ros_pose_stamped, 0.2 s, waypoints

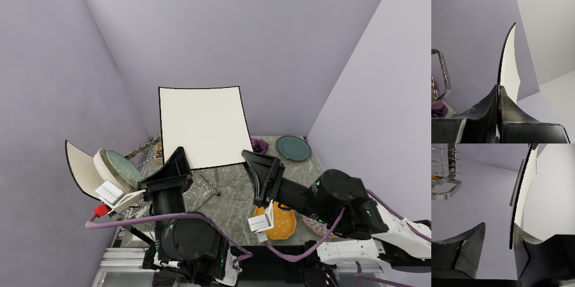R 139 5 548, 45 89 3, -25 9 97, 43. L 131 168 595, 92 27 29, -18 -35 92, 5. Camera -101 72 880, 67 2 -74, 0 -100 -3
right_pose: {position: {x: 0.1388, y: 0.0052, z: 0.5479}, orientation: {x: 0.069, y: 0.692, z: 0.672, w: 0.255}}
right_gripper: {position: 0.0434}
left_pose: {position: {x: 0.1309, y: 0.1683, z: 0.5953}, orientation: {x: 0.422, y: 0.422, z: 0.706, w: 0.382}}
left_gripper: {position: 0.0046}

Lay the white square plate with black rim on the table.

right_pose: {position: {x: 0.1408, y: 0.0095, z: 0.5687}, orientation: {x: 0.067, y: 0.671, z: 0.694, w: 0.252}}
right_gripper: {position: 0.0355}
left_pose: {position: {x: 0.1309, y: 0.1683, z: 0.5953}, orientation: {x: 0.421, y: 0.424, z: 0.703, w: 0.385}}
left_gripper: {position: 0.0000}
